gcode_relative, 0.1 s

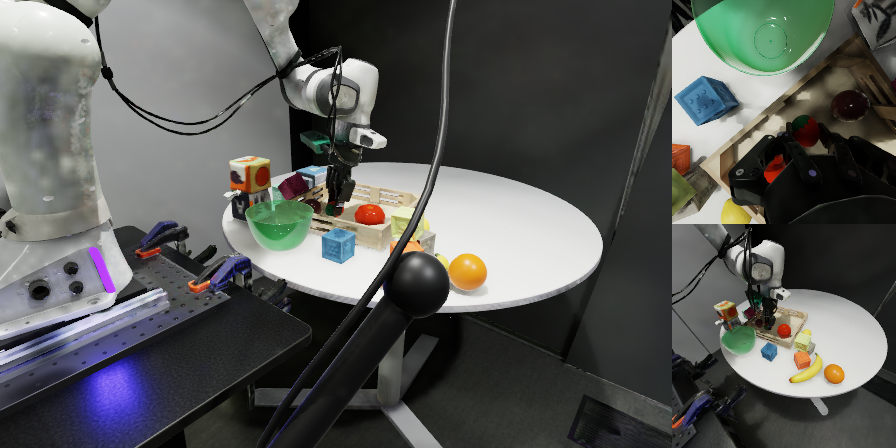R 578 -4 54, -17 10 -98, 49 87 0, 40. Camera -168 -680 437, 69 62 -39, 67 -74 0

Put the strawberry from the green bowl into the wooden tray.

G91 G1 X-0.1 Y-0.3 Z-2.8 A0.0 B0.0 C0.0 S0.1
